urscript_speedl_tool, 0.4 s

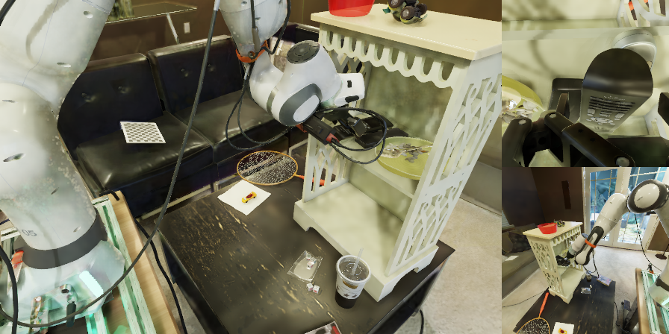R 271 447 801, 50 77 40, -54 -8 84, 83. Camera 894, -2 58 81, 100 3 0

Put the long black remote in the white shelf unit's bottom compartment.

speedl(in_tool([0.001, 0.000, 0.000, -0.01, 0.00, 0.00]), a=5)
rq_move(184)
